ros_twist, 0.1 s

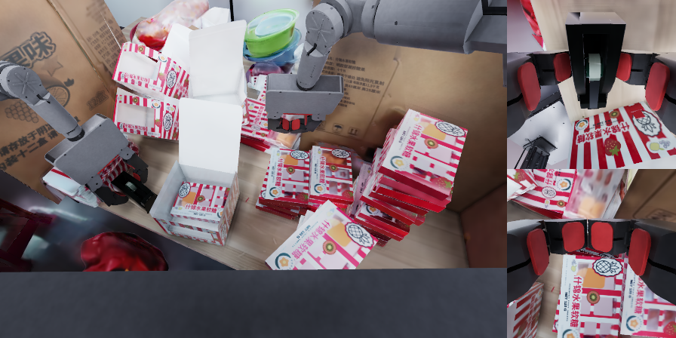R 720 -121 206, 40 -3 -92, -8 -100 0, 1. L 578 439 63, 4 -7 -100, 82 -56 7, 44. Base. Head 0 54. Camera 137 0 801, 58 1 -82, -1 -100 -1

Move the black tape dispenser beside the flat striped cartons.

right_twist: {linear: {x: 0.000, y: 0.000, z: 0.000}, angular: {x: 0.00, y: 0.00, z: 0.00}}
right_gripper: {position: 0.000}
left_twist: {linear: {x: 0.006, y: 0.006, z: -0.012}, angular: {x: 0.00, y: 0.00, z: 0.00}}
left_gripper: {position: 0.034}
cmd_vel: {linear: {x: 0.000, y: 0.000}, angular: {z: 0.00}}
head: {pan: 0.00, tilt: 0.00}
